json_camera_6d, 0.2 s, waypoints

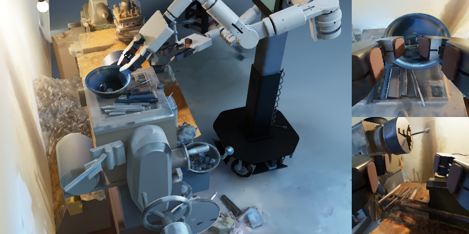R -35 -361 2438, -73 43 -52, -67 -32 67, 101. L -229 -205 1783, -67 68 30, -27 -60 75, 27. Base. Head 0 35. Camera 2258, 0 -74 -67
{"right": {"position": [-0.035, -0.361, 2.438], "rotation": [-0.120, -0.842, -0.525, -0.668, -0.323, 0.671], "gripper": 0.101}, "left": {"position": [-0.229, -0.205, 1.783], "rotation": [-0.687, -0.426, -0.589, -0.272, -0.600, 0.752], "gripper": 0.027}, "base": [0.000, 0.000, 0.000], "head": [0.000, 0.611]}

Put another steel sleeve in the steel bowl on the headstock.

{"right": {"position": [-0.035, -0.362, 2.439], "rotation": [-0.129, -0.835, -0.534, -0.663, -0.328, 0.673], "gripper": 0.101}, "left": {"position": [-0.284, -0.168, 1.813], "rotation": [-0.687, -0.426, -0.589, -0.272, -0.600, 0.752], "gripper": 0.027}, "base": [0.000, 0.000, 0.001], "head": [0.000, 0.604]}
